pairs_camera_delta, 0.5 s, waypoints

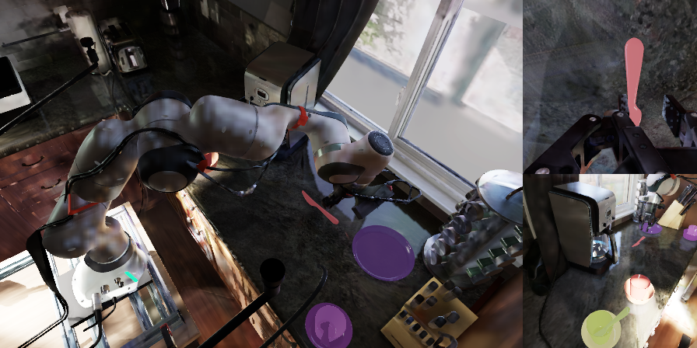R 227 96 1023, -14 49 86, -80 46 -39, 38. Camera 915, 0 -65 -76

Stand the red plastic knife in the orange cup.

position x=+4 y=+42 z=+49 rotation rx=+1.4 ry=-3.3 rz=-1.1 grip=-1
